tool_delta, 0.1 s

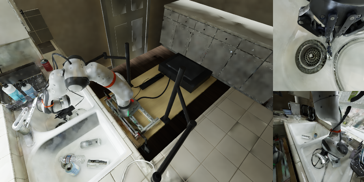R -662 1095 587, -17 96 -22, 53 27 80, 9. Camera 918, 0 77 64, 100 0 0

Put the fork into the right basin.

R501498500502501500491
